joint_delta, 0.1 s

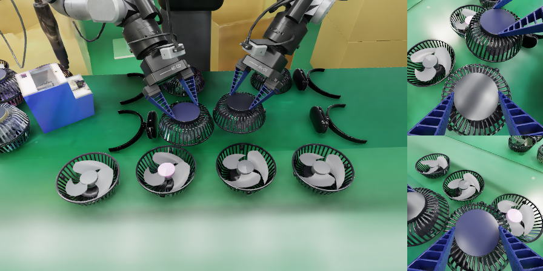R joints -27 -35 38 -116 -23 55 -70, 438 -22 135, 63 50 -59, 63 -78 0, 72. L joints -11 39 -11 -116 57 64 116, 391 128 122, 43 -57 -70, -80 -60 0, 72. Camera 983 5 610, -69 3 -72, 4 100 0

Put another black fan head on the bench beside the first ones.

R524495512482480485459488 L572509505438497484507488
